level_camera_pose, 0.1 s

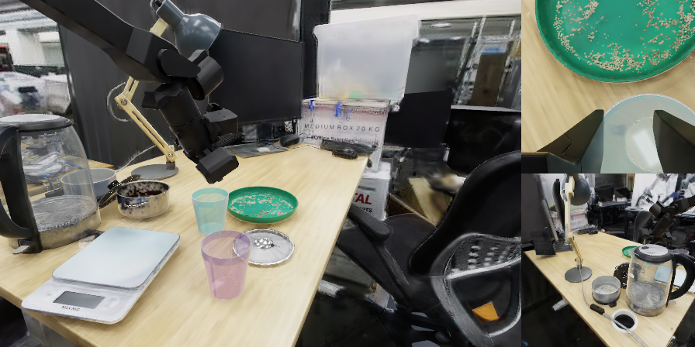R -88 192 537, 30 86 42, 55 21 -81, 24. Camera 316, 1 33 94, 100 -3 0
R478548384530586542555521419024

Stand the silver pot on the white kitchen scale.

R461546386528588539559516421024
